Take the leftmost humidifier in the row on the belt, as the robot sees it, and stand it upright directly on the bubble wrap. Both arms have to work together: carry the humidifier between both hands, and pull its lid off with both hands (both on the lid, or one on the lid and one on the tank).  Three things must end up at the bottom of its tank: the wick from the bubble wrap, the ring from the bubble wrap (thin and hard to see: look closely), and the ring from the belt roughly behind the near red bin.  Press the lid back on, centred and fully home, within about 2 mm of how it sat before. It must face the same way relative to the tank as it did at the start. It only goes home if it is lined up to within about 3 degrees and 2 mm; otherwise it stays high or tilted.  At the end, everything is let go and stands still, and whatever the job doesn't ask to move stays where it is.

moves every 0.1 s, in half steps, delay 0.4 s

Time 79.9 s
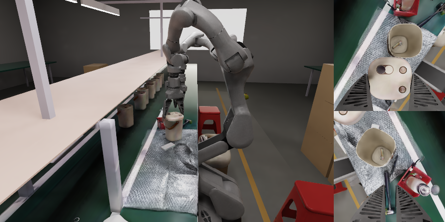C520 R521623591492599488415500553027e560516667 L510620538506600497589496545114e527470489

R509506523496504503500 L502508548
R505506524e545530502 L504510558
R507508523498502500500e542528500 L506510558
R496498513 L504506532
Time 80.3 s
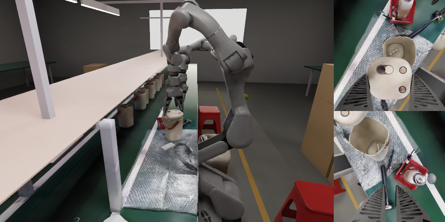C520 R522624601489598485417499556027e574525672 L510620550506600497589496546114e526471500

R494496503 L505514524
L505518524
L507520525
Re508480501 L505516524
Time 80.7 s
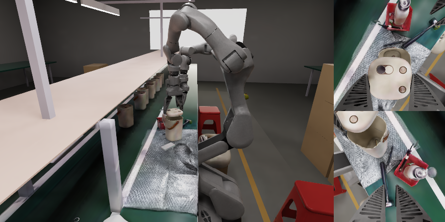C520 R524625605488598484418500557027e582532673 L510621560506600498589496546114e527473508

Re510476501 L505512520
R475486505501500508500 L502506514
R494500503 L501508510
R506504501e506472501 L503510508
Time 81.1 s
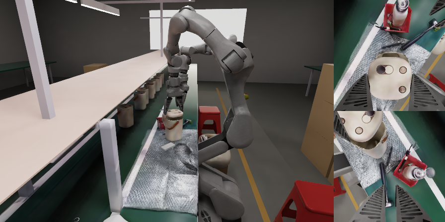C520 R525626605489598483418501558027e583532673 L511624564506600497589496545114e526476512

R504504501e506460501 L503512506
R482488504 L501510504
L500512502
R508504499e504462499 L498512502
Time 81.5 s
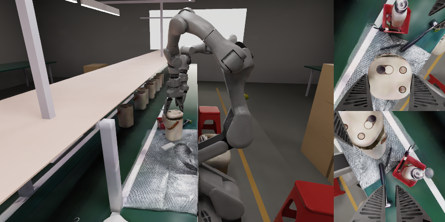C520 R526627605490598483418501557027e584530673 L511626566506600497589496545114e526478515

R508504501e502462500 L496508503
R489494506 L496504501
L496502501
R504504501 L496502501
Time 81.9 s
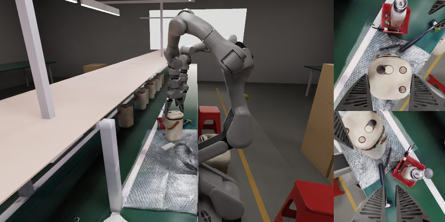C520 R525626605489598483418500557027e584526673 L512628566507600497589496545114e525478515

L496502501
L496502501
hold
hold
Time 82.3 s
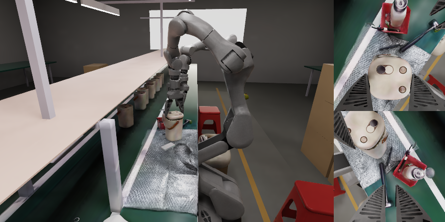C520 R523625606487598483418499557027e584523673 L512629566507600497589495546114e525479516

hold
hold
hold
hold
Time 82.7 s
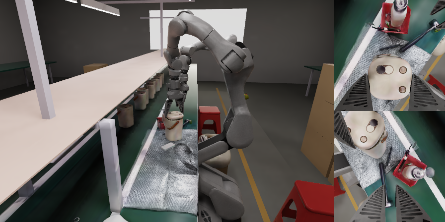C520 R523625606487598483418499557027e584522673 L512629566506600497589496546114e525479516

L500502500500498500500
L500504500
L502506500
L504508499
L504508499
L502506500
L502504500
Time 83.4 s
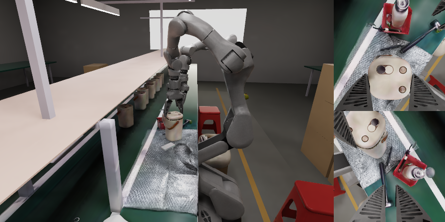C520 R523625606487598483418499557027e584522673 L511629566506600497589496546114e524479516

hold
hold
hold
hold
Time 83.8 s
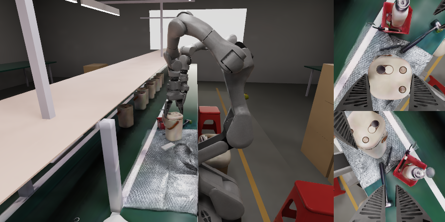C520 R523625606487598483418499557027e584522673 L511631566506600497589496546114e524480516

L502502500
L502504500
L502504500
L502504500
L502504500
L502506498
L502504500
hold
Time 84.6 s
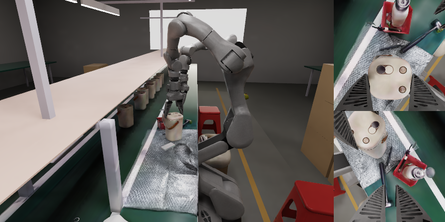C520 R523625606487598483418499557027e584522673 L511631567506600497588496546114e524480516

hold
hold
L502502500500500500514
L502502500500500500507
L502502500500500500505
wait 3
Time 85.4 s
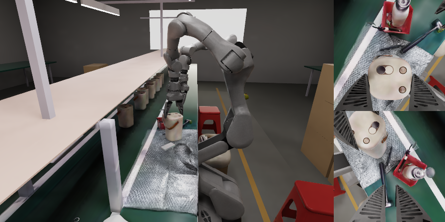C520 R523625606487598483418499557027e584522673 L511632567506600497588496546117e524481517

L500490498
L500480500
L502466500
L504454501
L502438502
L500426502
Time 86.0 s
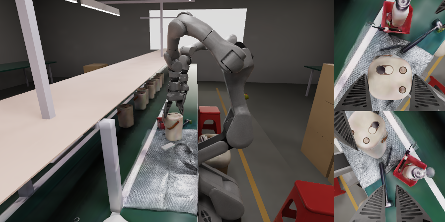C520 R523625606487598483418499557027e584522673 L511631566505600497589497546119e525479516

L498438502
L498454502
L502474502
L503486504
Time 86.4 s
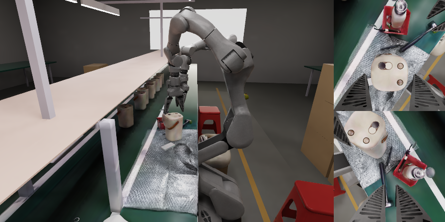C520 R523625606487598483418499558027e584522673 L512620566506600497589496546119e528475514

L505494503
L505496503
L505496503
L505496503
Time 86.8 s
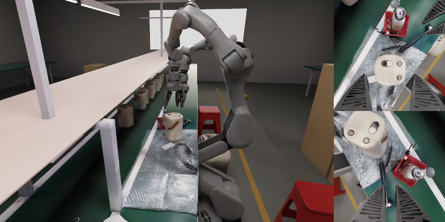C520 R523625606487598483418499558027e584522673 L511615566505600497589497546119e530472512

L502496502
hold
hold
hold
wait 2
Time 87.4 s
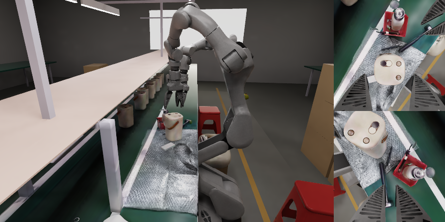C520 R523625606487598483418499558027e584522673 L511615566506600497588496546119e530472512

hold
hold
hold
hold
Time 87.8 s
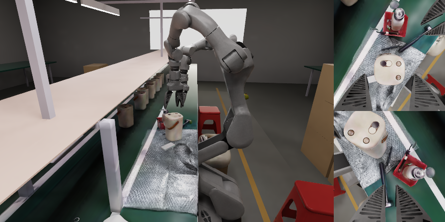C520 R523625606487598483418499558027e584522673 L511615566506600497588496546119e530472512

hold
hold
hold
hold
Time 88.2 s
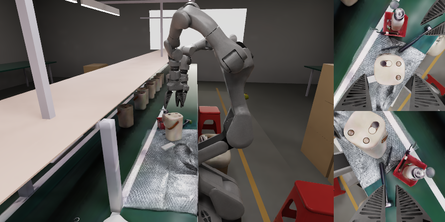C520 R523625606487598483418499558027e584522673 L511615566506600497588496546119e530472512

hold
hold
hold
hold
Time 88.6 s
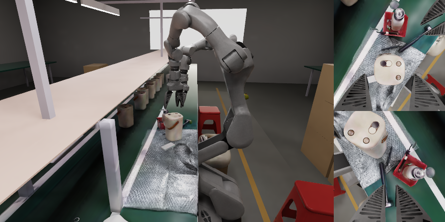C520 R523625606487598483418499558027e584522673 L511615566506600497588496546119e530472512

done
